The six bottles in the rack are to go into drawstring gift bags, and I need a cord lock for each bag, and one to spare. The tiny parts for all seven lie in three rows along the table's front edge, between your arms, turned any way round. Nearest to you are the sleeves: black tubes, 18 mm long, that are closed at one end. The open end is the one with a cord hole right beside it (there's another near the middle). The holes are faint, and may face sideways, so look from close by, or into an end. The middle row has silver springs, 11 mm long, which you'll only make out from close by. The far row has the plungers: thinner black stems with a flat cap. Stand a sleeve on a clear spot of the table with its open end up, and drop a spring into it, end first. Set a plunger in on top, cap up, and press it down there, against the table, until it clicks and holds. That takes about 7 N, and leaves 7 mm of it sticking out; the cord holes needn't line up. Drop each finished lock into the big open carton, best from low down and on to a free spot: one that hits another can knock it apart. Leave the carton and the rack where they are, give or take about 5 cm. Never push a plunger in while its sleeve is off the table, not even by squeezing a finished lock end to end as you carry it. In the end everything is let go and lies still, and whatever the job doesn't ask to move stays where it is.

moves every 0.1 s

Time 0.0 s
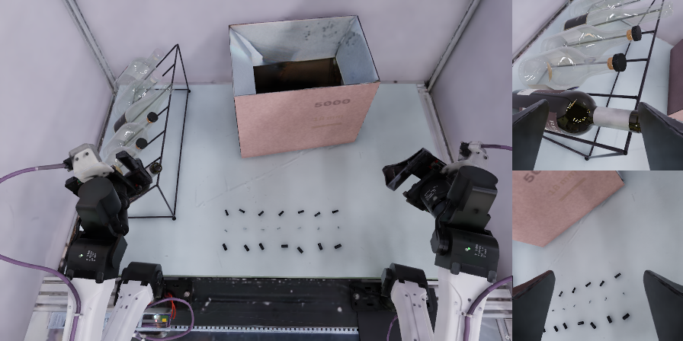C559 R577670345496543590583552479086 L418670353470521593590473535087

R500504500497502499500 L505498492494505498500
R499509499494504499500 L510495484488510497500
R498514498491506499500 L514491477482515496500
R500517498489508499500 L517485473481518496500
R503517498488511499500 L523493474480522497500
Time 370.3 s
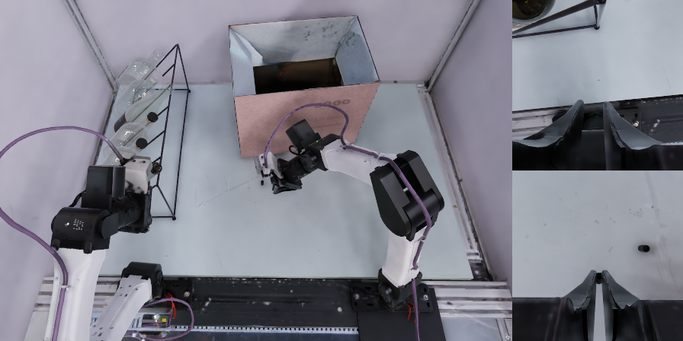C559 R506726364429569488479496598006 L431689329508583556599500486020

R476458521507508537500
R477456520508507537500
R481456516509507537500
R483455513509507537500
R487463506505506533500
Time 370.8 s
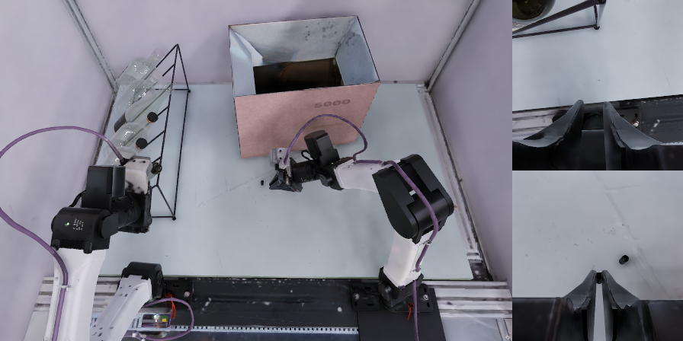C559 R504725368409541503500492600006 L431689329508583556599500486020

R489467503503505528500
R491472502501504523500
R493481501500502518500
R495488500499501513500
R496490500500501511500
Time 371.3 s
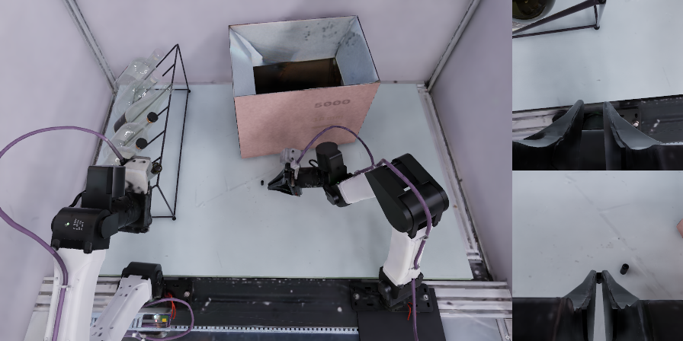C559 R503723368403524510510498599006 L431689329508583556599500486020

R496488499502500509500
R497490499501499507500
R497492499501499505500
R498495499500499505500
R498496498501499504500
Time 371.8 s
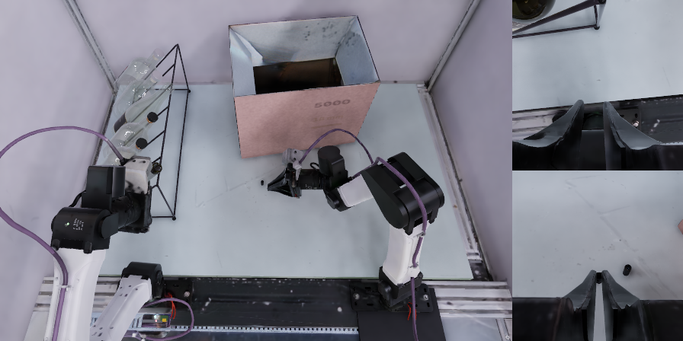C559 R503724367403520511512500599006 L431689329508583556599500486020

R498495498501499504500
R498492500502499503500
R497490501503498504500
R498490501503498503500
R497490501503498503500
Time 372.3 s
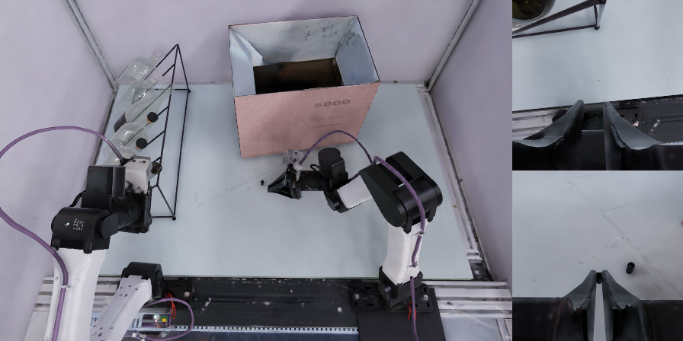C559 R503724367403519511512502599006 L431689329508583556599500486020

R498491501503498503500
R498492501503499502500
R499494501
R499496501
R499498501
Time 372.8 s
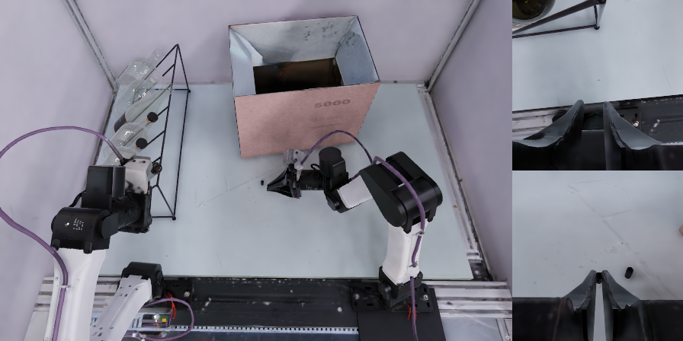C559 R503723367402517511511500599006 L431689329508583556599500486020

R500498501
R500498501
R500498501
R500498501
hold
R499498501
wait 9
R497499509500500500490
R494498515
R493499516
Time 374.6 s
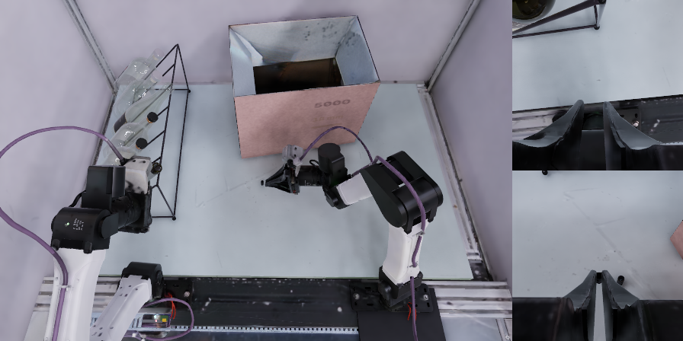C559 R502720369402516511511498599006 L431689329508583556599500486020

R494506514498501499494
R496515510496501498494
R497519509495502497494
R497519509495502497494
R498518509495502497494
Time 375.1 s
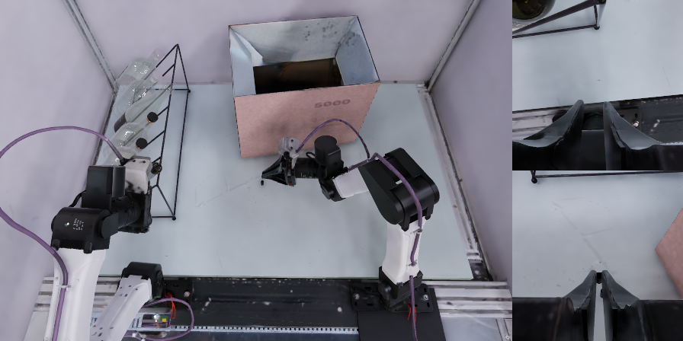C559 R499718375402515512511496599006 L431689329508583556599500486020

R499517507496502497494
R500521504496501497494
R500524502495501498494
R501525502496501498494
R500522501496501498494
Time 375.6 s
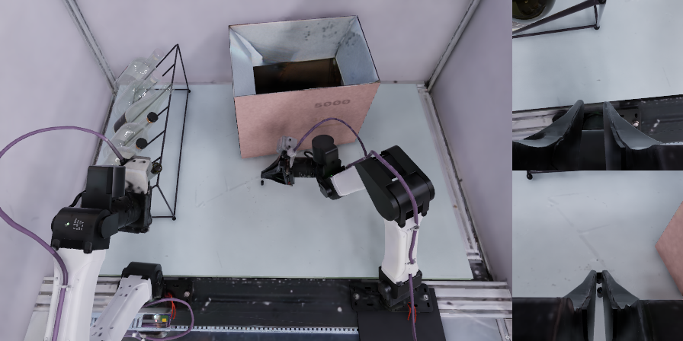C559 R498721376402516512512499599006 L431689329508583556599500486020

R500515501
R500511502
R501510502
R501510502
R500510502
R500510502
R500508501
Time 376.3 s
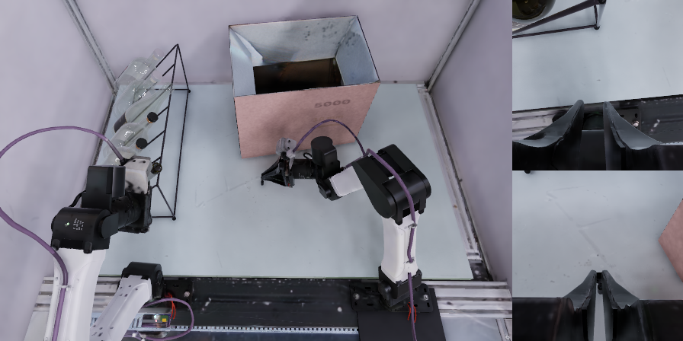C559 R498724376402518512512500599006 L431689329508583556599500486020

R500503501
hold
hold
hold
hold
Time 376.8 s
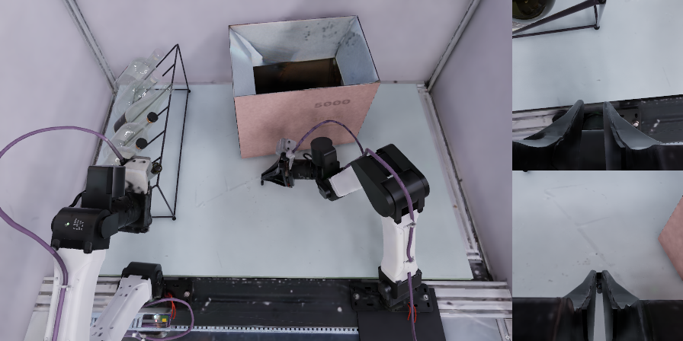C559 R498724376402517512513500599006 L431689329508583556599500486020

R501503498
R502506498
R502506497
R502510497
R502512496
R502514496
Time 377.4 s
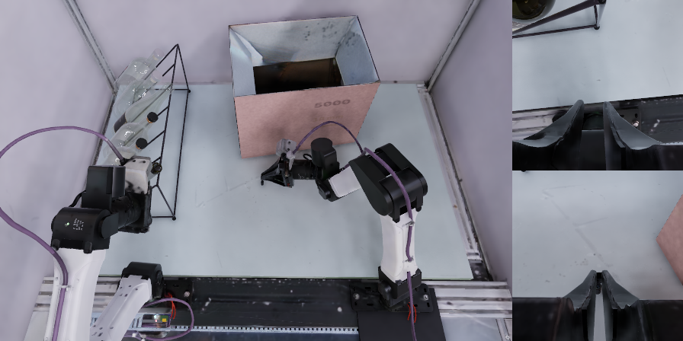C559 R498725377402517513513498599006 L431689329508583556599500486020

R502514496
R502513496
R502510496
R502508495
R503506495
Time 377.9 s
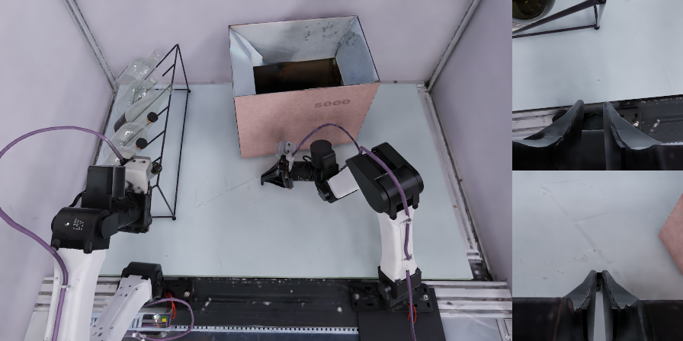C559 R498727377402517513513498599006 L431689329508583556599500486020

R503506495
R503507495
R503507495
R503507495
R502506495
R501505496
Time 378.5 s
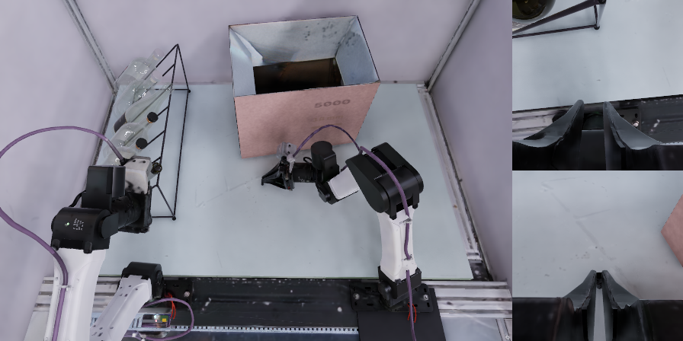C559 R499728376402517513513499599006 L431689329508583556599500486020

R500502498
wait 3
R503512496496501497494
R506525493491502495494
R509535488486503492494
R512545484482503490494
R514552480478504487494
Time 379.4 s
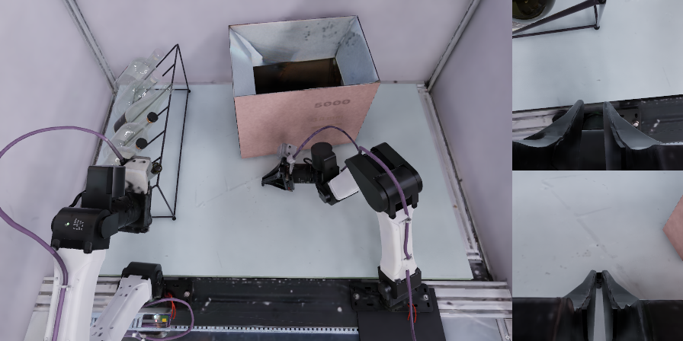C559 R499729376402517513513499599006 L431689329508583556599500486020

R517559475475504486494
R516557475475504486494
R516553477477503487494
R511538484483502491494
R506522491490501494494
R502509496496500498494
R498496501502499501494
R499498501501500501514
R499498501501500500514
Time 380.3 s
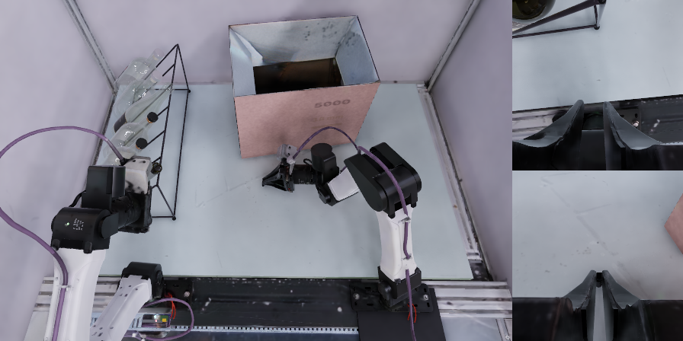C559 R499730376402518513513500599012 L431689329508583556599500486020

R500499501501500500513
R500499501
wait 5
R499502501500500498500
R499505501500500495500
R498508502500500494500
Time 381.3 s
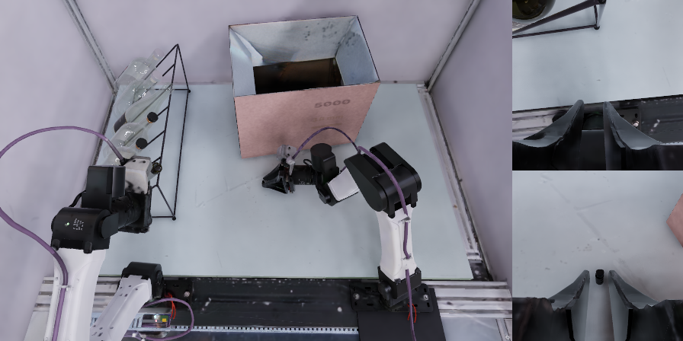C559 R500732375403520513513502599020 L431689329508583556599500486020

R499504504501501495500
R497498505502500497500
R496493505503500499500
R495491505504499500500
R495491504503499500500
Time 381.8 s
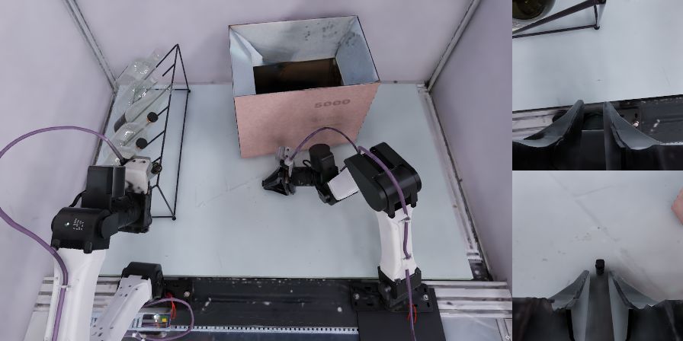C559 R500734375404524513514502599020 L431689329508583556599500486020

R495491504503499500500
R495491503503500501500
R496491502503500501500
R497491501503499501500
R498492502
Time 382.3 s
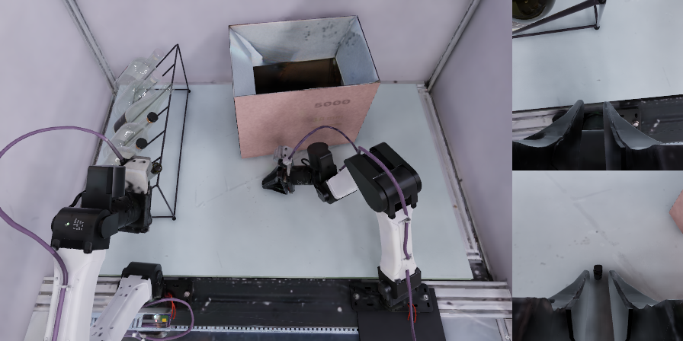C559 R499733376404524513514501599020 L431689329508583556599500486020

R499494502
R499497501
hold
hold
hold
R500501499499500500487
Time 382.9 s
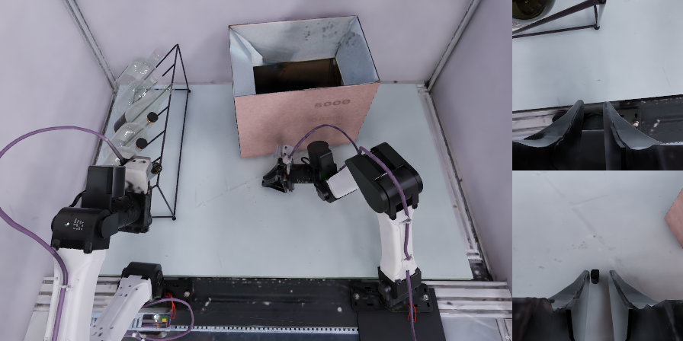C559 R499732377404524514514499599018 L431689329508583556599500486020

R500500499500500500487
R500501499500500500491
hold
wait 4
R503490498
R506480498
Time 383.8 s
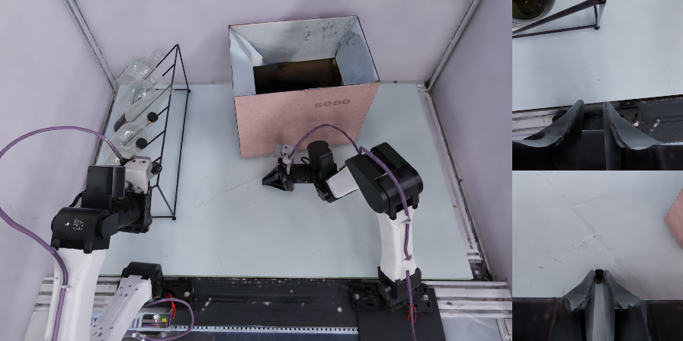C559 R499731377404524514514499599008 L431689329508583556599500486020

R511461501499504499500
R516448504498507498500
R523442509496513496500
R527445514494518494500
R531449519491522492500
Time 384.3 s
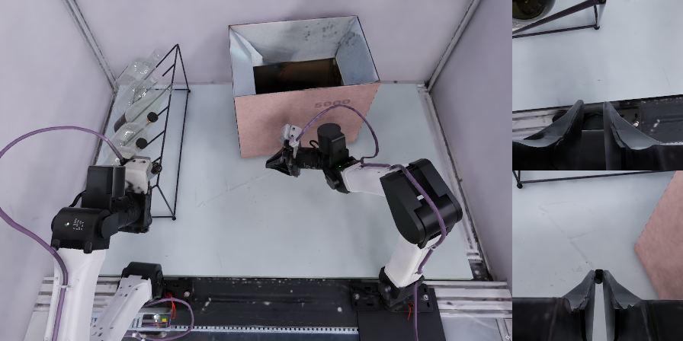C559 R503705378405522523522493597008 L431689329508583556599500486020

R531451522489524491500
R532453521487525491500
R533455521486526491500
R534457521486526491500
R535458521485527491500
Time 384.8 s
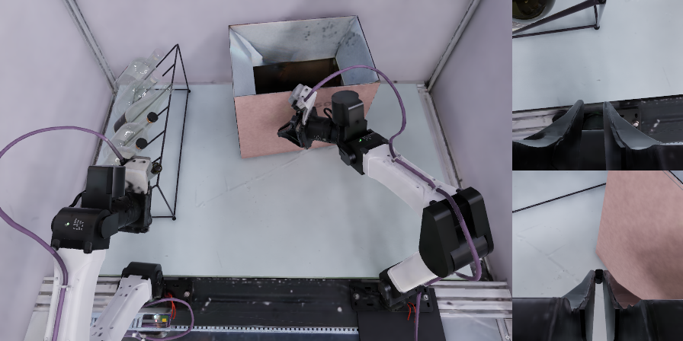C559 R511678386415528545545493589008 L431689329508583556599500486020

R535458523485527492500
R536458523485527492500
R537461530485527493500
R536467537485527493500
R532491546483526493500
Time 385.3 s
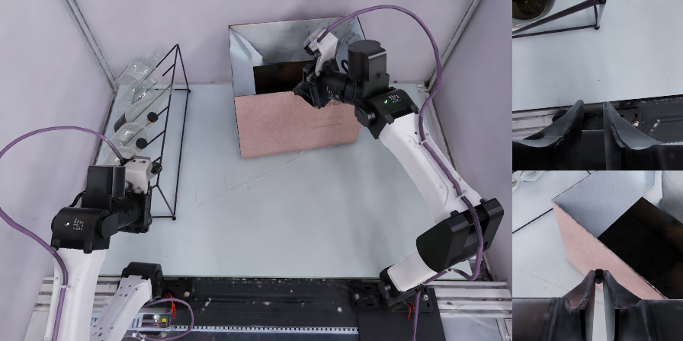C559 R520649396430532564566494575008 L431689329508583556599500486020

R529513549482524493500
R527524548482522493500
R526528548484520495500
R525526549487519496500
R524526549489519497500
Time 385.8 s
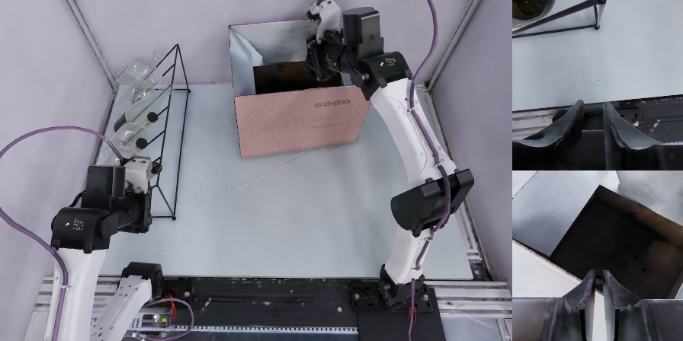C559 R527650413447543573580498560008 L431689329508583556599500486020

R519524536491515498500
R518529535492514498500
R519534535492514498500
R520533543494516498500
R518530536494514499500
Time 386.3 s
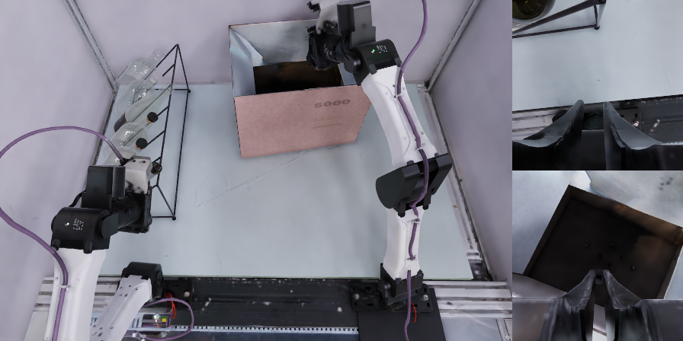C559 R530656426457548577587499549008 L431689329508583556599500486020

R519537534493514499500
R520539533493515499500
R521539539495516499500
R518533532496513499500
R520540530494514499500
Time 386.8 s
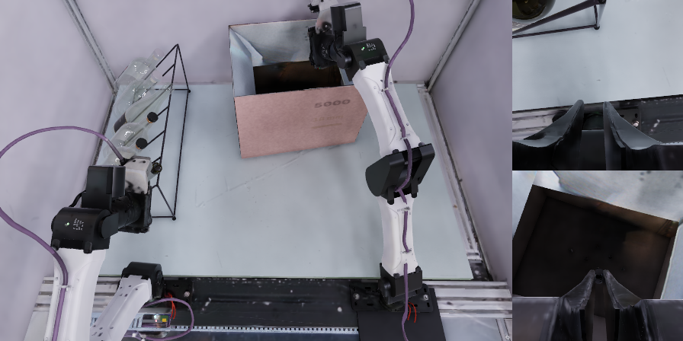C559 R534666436467552579592499539008 L431689329508583556599500486020

R520543527493515499500
R521545530493516499500
R519539524494514499500
R519543515491513498500
R519543505489512498500
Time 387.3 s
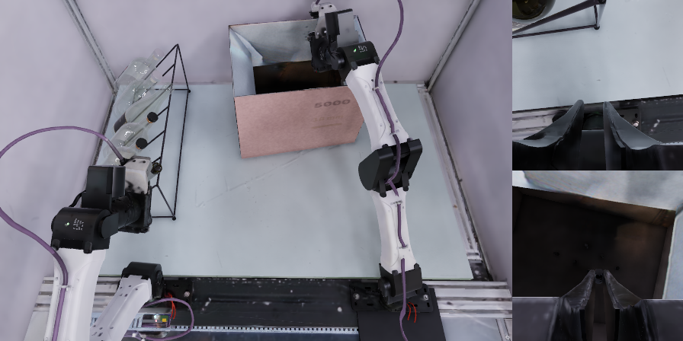C559 R537675442476557579596500529008 L431689329508583556599500486020

R517541503489512498500
R516544503488511498500
R515540503489510498500
R514538502490509498500
R513532500492508498500
